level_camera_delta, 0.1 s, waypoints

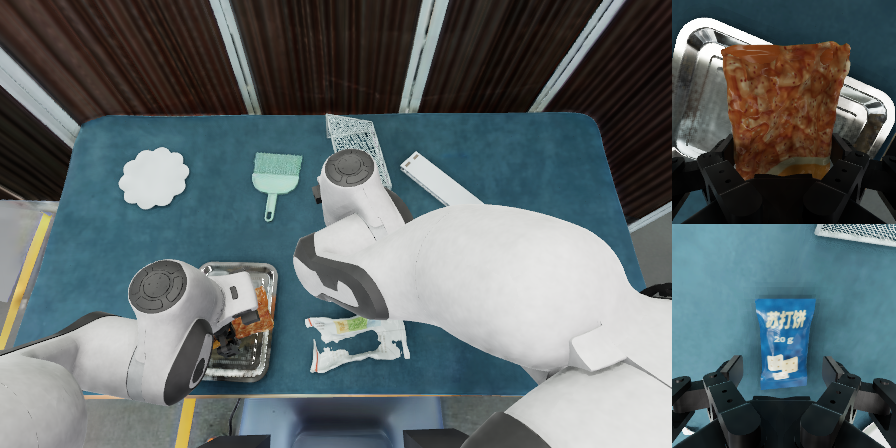R 19 793 262, 1 100 -1, 95 -1 32, 73. L -221 791 99, 0 100 0, 34 0 -94, 80. Camera 849, -1 93 36, 100 1 0

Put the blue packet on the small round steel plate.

R504529505501501501501 L500499500500499500461
